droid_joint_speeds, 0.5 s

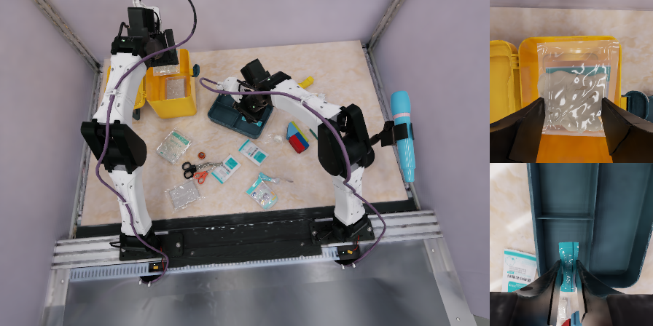R joints 30 123 100 -42 -14 -28, 412 -41 64, 23 43 -87, 87 -49 -1, 20. L joints -9 135 137 -47 -7 -8, 595 232 175, 71 1 -70, 4 -100 2, 66. Camera -36 -3 840, 34 -1 -94, -8 -100 -2

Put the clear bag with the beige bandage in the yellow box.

[-0.01, 0.00, -0.09, 0.08, 0.00, 0.00, 1.00, 0.00, 0.12, -0.22, 0.18, -0.01, -0.01, 0.72]
